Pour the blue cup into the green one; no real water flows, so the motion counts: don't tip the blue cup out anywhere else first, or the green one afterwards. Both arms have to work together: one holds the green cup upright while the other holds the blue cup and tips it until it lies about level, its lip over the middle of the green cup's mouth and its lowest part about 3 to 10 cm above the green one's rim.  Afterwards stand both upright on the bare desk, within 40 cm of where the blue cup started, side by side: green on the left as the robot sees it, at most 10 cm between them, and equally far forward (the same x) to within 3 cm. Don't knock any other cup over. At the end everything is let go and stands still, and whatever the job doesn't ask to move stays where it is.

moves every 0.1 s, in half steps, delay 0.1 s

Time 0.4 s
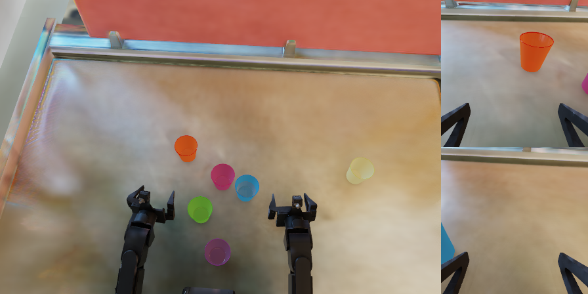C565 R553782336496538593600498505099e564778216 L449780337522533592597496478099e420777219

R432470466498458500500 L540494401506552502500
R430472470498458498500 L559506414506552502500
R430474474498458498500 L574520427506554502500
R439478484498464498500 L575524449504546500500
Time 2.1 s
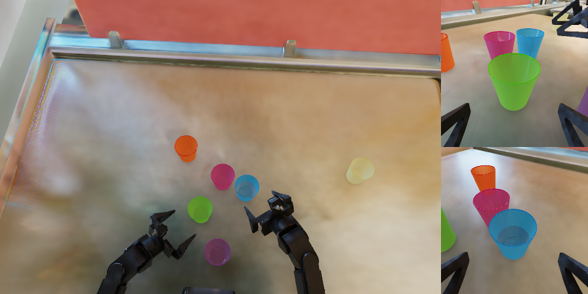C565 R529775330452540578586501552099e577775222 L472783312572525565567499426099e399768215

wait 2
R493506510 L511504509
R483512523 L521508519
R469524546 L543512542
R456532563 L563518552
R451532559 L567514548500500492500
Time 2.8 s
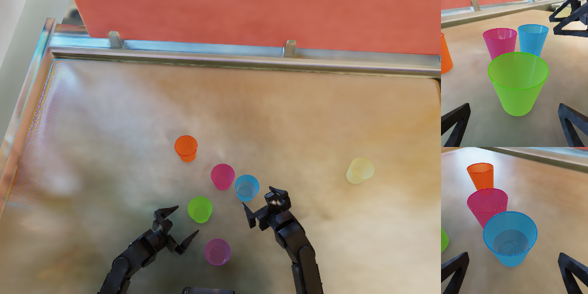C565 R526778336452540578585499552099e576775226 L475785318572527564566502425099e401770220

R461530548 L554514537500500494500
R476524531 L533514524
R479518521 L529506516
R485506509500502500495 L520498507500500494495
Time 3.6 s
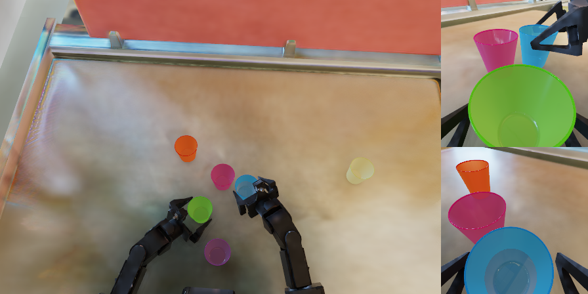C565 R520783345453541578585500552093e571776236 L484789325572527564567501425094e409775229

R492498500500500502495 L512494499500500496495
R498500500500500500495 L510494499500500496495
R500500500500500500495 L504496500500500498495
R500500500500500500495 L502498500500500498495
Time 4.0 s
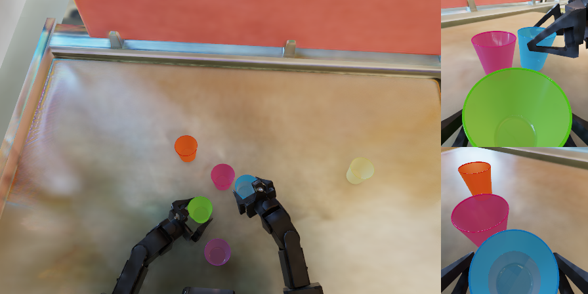C565 R519783345452540578585501552084e570777236 L485788325572526564567500425085e410775229

R500500500500500500495 L502498500500500498495
R500500500500500500495 L500498500500500500495
R500500500500500500495 L500500500500500500495
R500500500500500500495 L500498500500500500495
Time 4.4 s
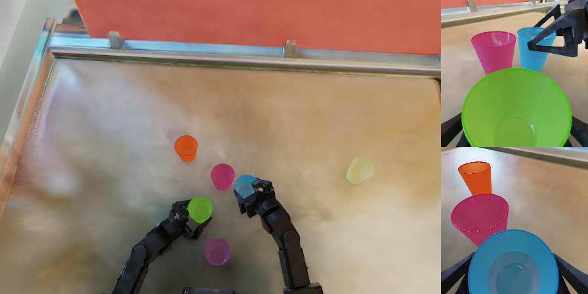C565 R519783345452540578585501552078e570777236 L485788325572526564567500425077e410775229

R500500500500500500495 L500500500500500500495
R500500500500500500495 L500498500500500500495
R500500500500500500507 L500498500500500500495
L500498500500500500495
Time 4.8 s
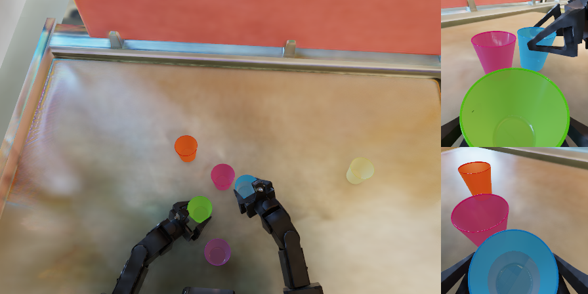C565 R519783345452540578585501552078e569777236 L485788325572526564567500425073e410775229

L500498500500500500495
L500498500500500500507
hold
hold
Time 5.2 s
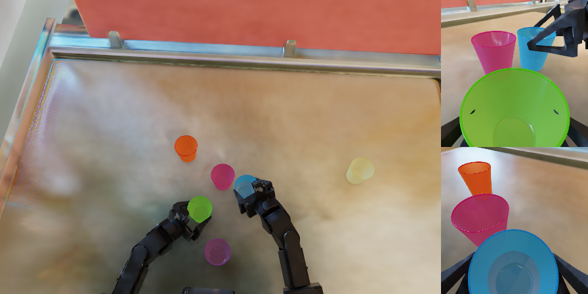C565 R518783345452540578585501552078e569777236 L485788325572526564567500425072e410775229

hold
R500484500 L500494500
R500468500 L500488500
R500440500502494500500 L500478500502502500500
R498412500506490504500 L500466500502506498500
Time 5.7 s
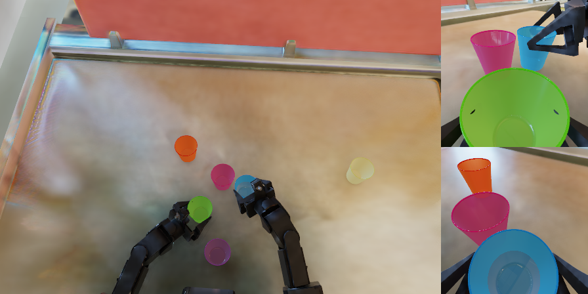C565 R518783344452544576585501553078e569776237 L485788325572527564566499425072e410775229

R505378510512488501500 L498452504504508498500
R511364509512488499500 L493446512506508502500
R499364512512488499500 L485446519506510504500
R481368513510486501500 L481450523506510504500
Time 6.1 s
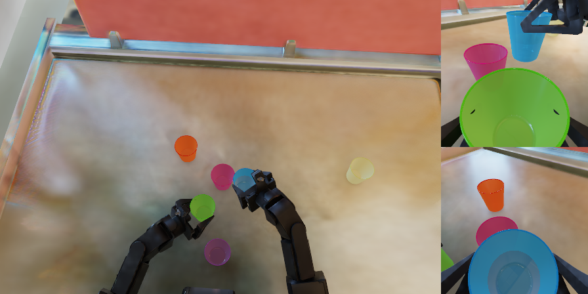C565 R516765345445544571580503560078e571774245 L488781325577526558561496421072e410775233

R443394519508484502500 L478462537506508504500
R413416525510484501500 L479474543506508504500
R391448518506482504500 L477490547502506504500
R403474522502484502500 L475510546498504506500
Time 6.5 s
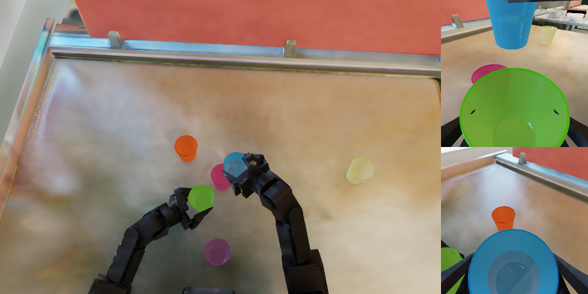C565 R508748349439541568575500567078e569771258 L488772329581523553555499416072e407773241

R441492518498490500500 L478514531498502506500
R463492514 L481510521498502504500
R482492505 L486510509
R490494501 L486510507
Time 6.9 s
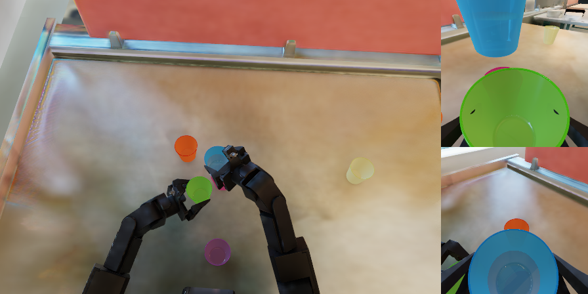C565 R494744352434541563570501572078e561769267 L486772336583524551553499415072e406772247

R498496500 L488510503
R498496500 L488510503
R498496500 L488510503
R500494500 L488510503
R500494500 L490506503
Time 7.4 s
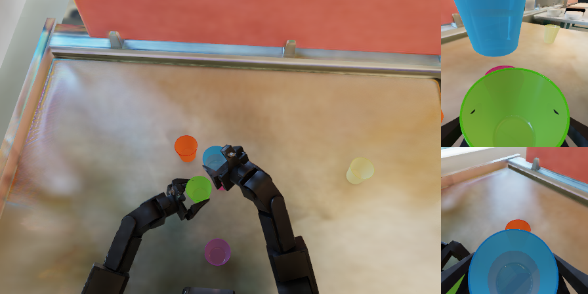C565 R493744352434541563569501572078e560769267 L485773336583524551552499415072e405771248

L496502500
hold
hold
R498500496504498496500
R496498494508496492500
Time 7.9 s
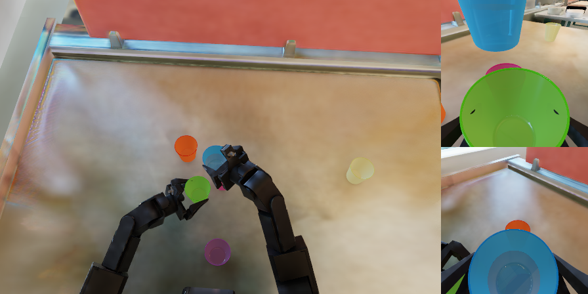C565 R493744352434541563569501572078e560769268 L484773336582525551553499415072e404771248

R491496488517494483500
R489492483525492478500
R486490475530488470500
R484488473534486464500
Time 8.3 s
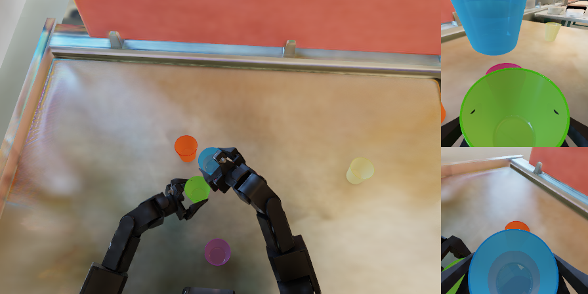C565 R490744350436541565565484575078e562768269 L484773336582525551553500415072e404771248

R484482473536486462500
R484480475538486460500
R487482477536486460500
R489482481534486458500
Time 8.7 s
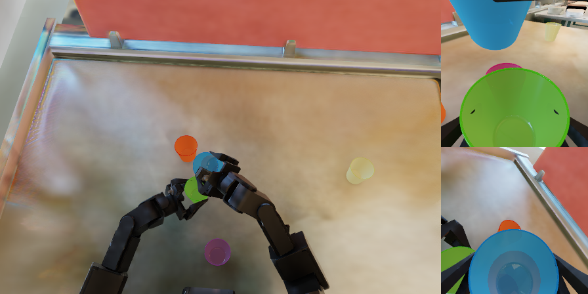C565 R486743347441542569550453573078e566765272 L484773336582525551553500415072e404771248

R493482484534488458500
R495484486534488458500
R495488484531490456500
R497490486531492456500
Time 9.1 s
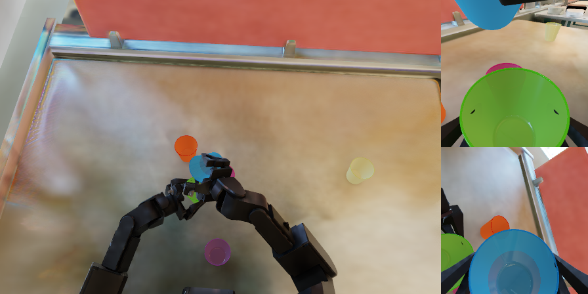C565 R484741344449543574522423560078e569758280 L484773336582525551553500415072e404771248

R493488484531492456500
R495490484531492454500
R493490484528494458500
R493490484526496462500
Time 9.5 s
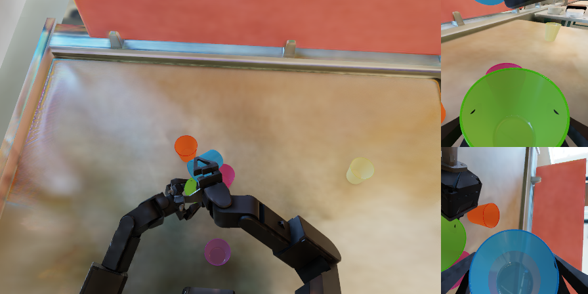C565 R482741342458543580495411545078e570752286 L484773336582525551553500415072e404771248

R493492486522496471500
R491492486519496475500
R493492490513498483500
R492488492510498491500
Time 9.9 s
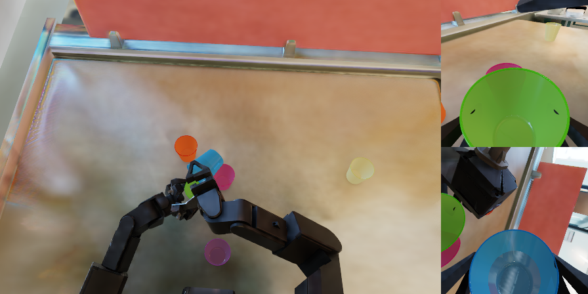C565 R482741340468539586470410530078e569746291 L484773336582525551553500415072e404771248

R492488492506500498500
R494490492
R494492492
R496492494
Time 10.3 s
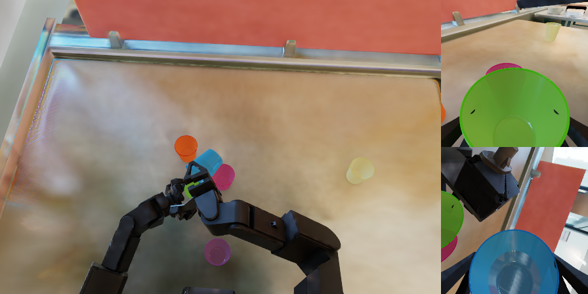C565 R482740340469538587467410528078e568746292 L484773336582525551553500415072e404771248

R496494494
R496496496
R498498498
hold
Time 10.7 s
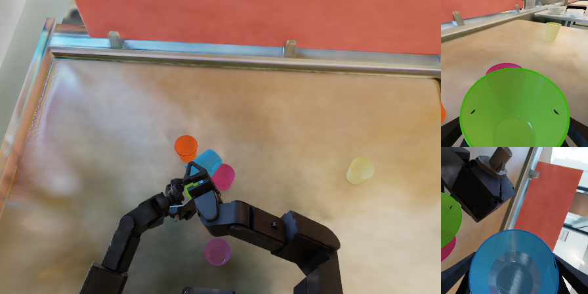C565 R481739339468537587468409527078e568746292 L484773336582525551553500415072e404771248

hold
R500500500494500506500
R502502502491500513500
R506502508484500527500
R513508511474502538500
R525514517469506544500
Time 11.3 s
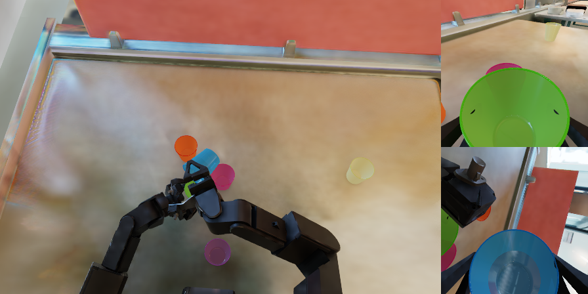C565 R480738339463537585476408530078e568747291 L484773336582525551553500415072e404771248

R531516524467510546500
R538524528463514544500
R534526526461514546500
R527526524463514546500
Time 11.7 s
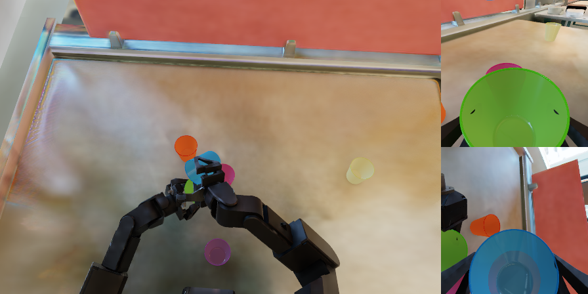C565 R481737340450540577508414550078e570754284 L484773336582525551553500415072e404771248

R523526523463514546500
R519524521461514546500
R519520523459516547500
R526522529459518545500
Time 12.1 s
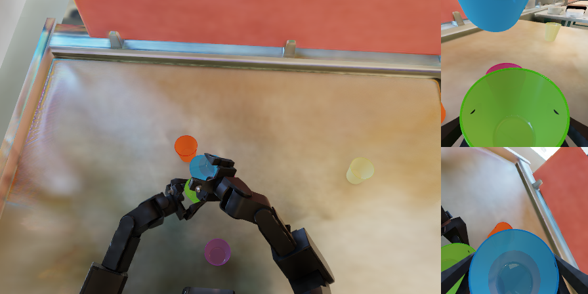C565 R485739344441540570542441569078e568762274 L484773336582525551553500415072e404771248

R528524530459516545500
R534530530456516543500 L500502498
R540532530454518541500 L500502494
R562550490462508532500 L496506472500504500500
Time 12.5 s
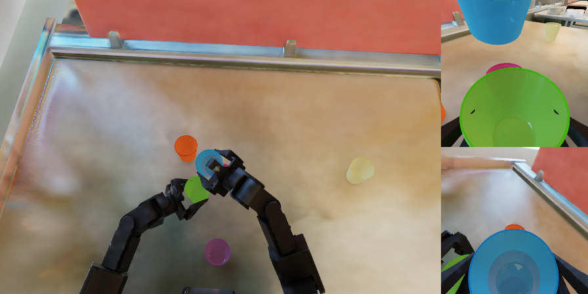C565 R490741348435540565562478575078e564768268 L484773336582525551553500415072e404771248

R579564451471500524500 L495508452500508500500
R590592425483496509500 L493526452498510500500
R585594415494492500500 L496538466498508500500
R552602427498488498500 L501548488498508502500
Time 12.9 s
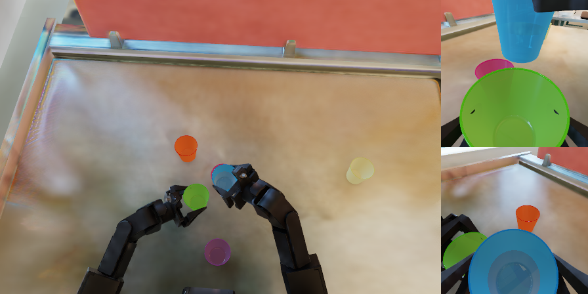C565 R501754338428539557562500579078e570772253 L484775330585524547548501412072e401770245

R531610446498488498500 L506562494496508502500
R512612473494492496500 L512560499494506502500
R505610490490494497500 L516546501
R502586494492496496500 L516526505500502500500
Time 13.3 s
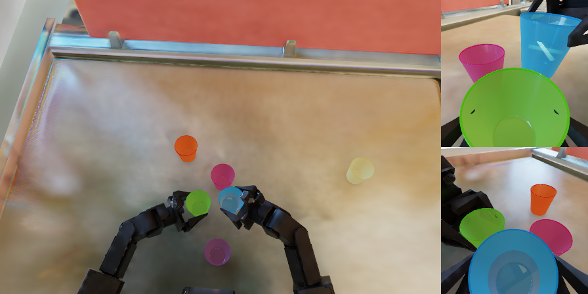C565 R504770328422537551554498584078e578773240 L485785328587525542543500410072e401770245

R506568496492498496500 L516516503
R508550496494498498500 L516512503
R510546497494500498500 L516508501
R510534497494500498500 L514504501
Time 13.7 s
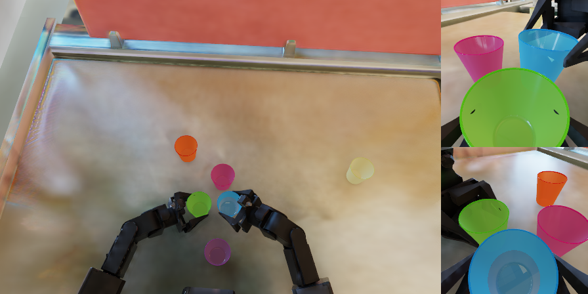C565 R503779328421538549552499585078e578773239 L485788328587526541543501410072e401770246

R510526495494500498500 L512500501
R510520495 L512500501
R510518497 L512500501
R510520497 L510500501
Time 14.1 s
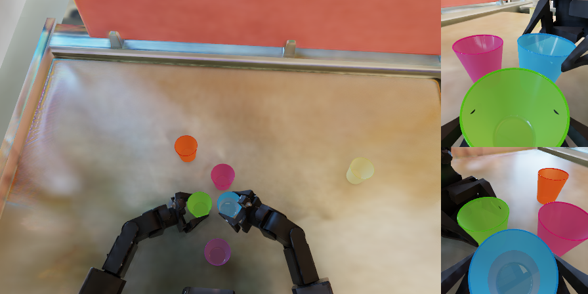C565 R503780328421538549552499585078e578773239 L485788328587526541543501410072e402770246

R510518497 L506500502
R510514495
R506510496
R504506498
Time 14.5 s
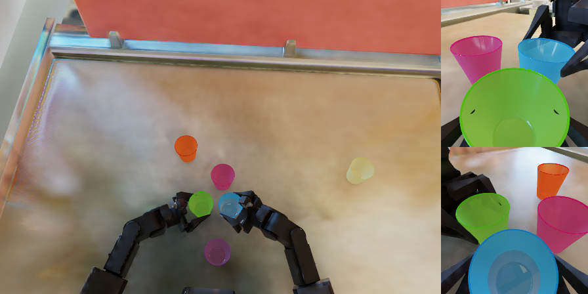C565 R504782328422539548552500585078e578773239 L487788328588525541543500410072e403770246

hold
hold
R500500500500500498523 L500500500500502500528
R500500500500500498523 L500500500500502500528
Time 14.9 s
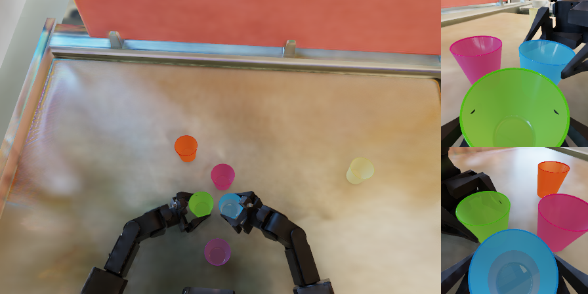C565 R504783328422540548552500585082e578773239 L487788328588525541542500409077e403771246

R500498500500500500514 L498500502500500500518
hold
hold
hold
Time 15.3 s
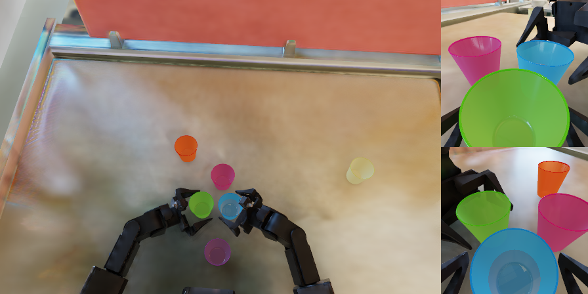C565 R504783328422540548552500585099e579773238 L487788328588525541542500409099e403770246

hold
R512494493 L486496493
R523486487 L473492488
R548462471 L444476475
R566444460 L414464465
R570432464 L410454461
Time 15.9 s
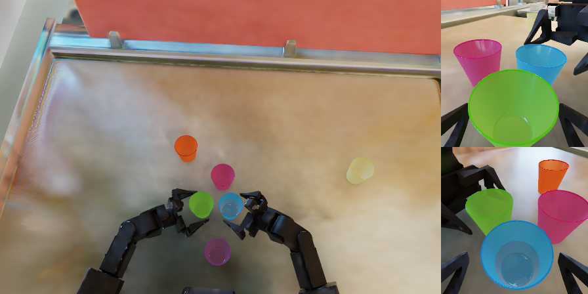C565 R510780324421541546552502586099e583771236 L482785326589524540541498409099e399769244

R558428468 L426446466
R535440480506502502500 L454448475
R521458487 L469464482
R508478492 L483482487
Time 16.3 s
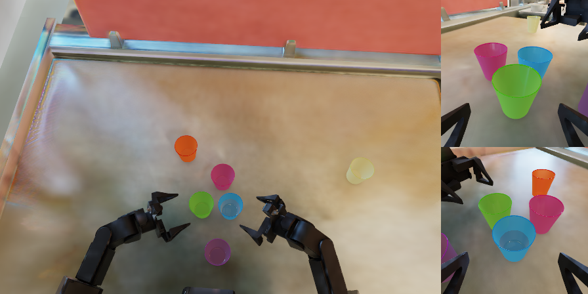C565 R520770319422541548552500585099e592767230 L471778322588525541542499409099e389763238

R504488496 L491492488
R504492500 L492496492
R504494500 L492496492
R502494500 L492496492
R504494500 L492496492
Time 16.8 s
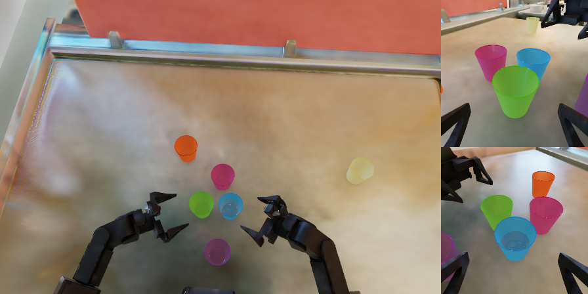C565 R521768318422541548552500585099e593766229 L469776321588525541542500409099e388762237

R502494500 L494498494
R500496500 L498498498
hold
hold
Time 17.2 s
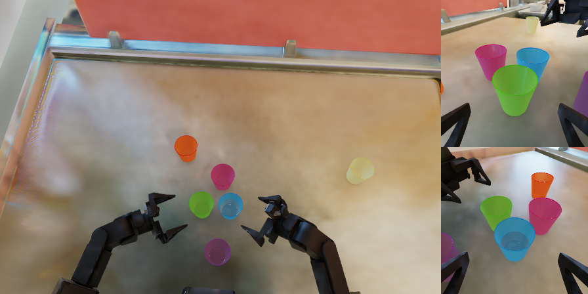C565 R521767318422540548553500585099e593766229 L469776320588525541542500409099e387762237

hold
hold
hold
hold
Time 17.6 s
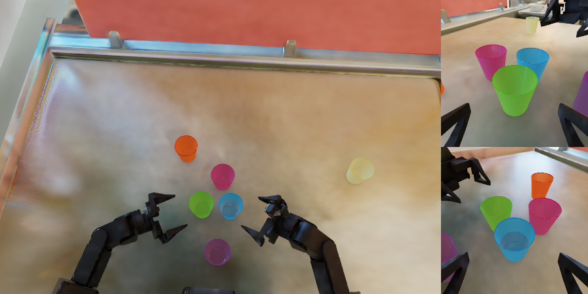C565 R521767318422540548553500585099e593766229 L469776320588525541542500409099e387762237

hold
hold
hold
hold
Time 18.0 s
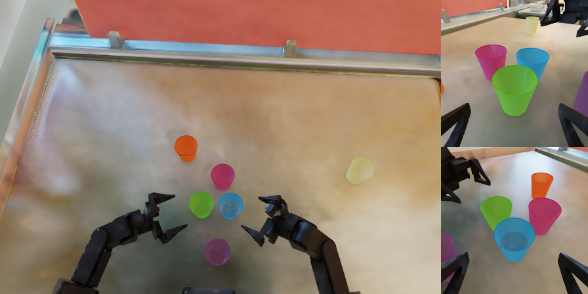C565 R521767318422540548553500585099e593766229 L469776320588525541542500409099e387762237

hold
hold
hold
hold
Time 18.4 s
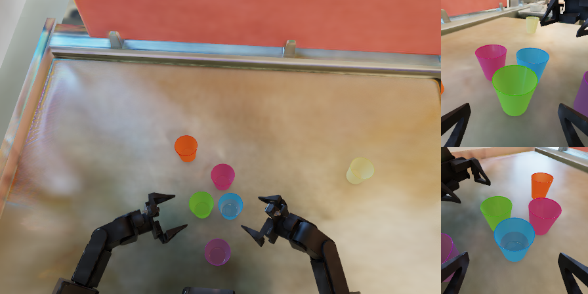C565 R521767318422540548553500585099e593766229 L469776320588525541542500409099e387762237

done
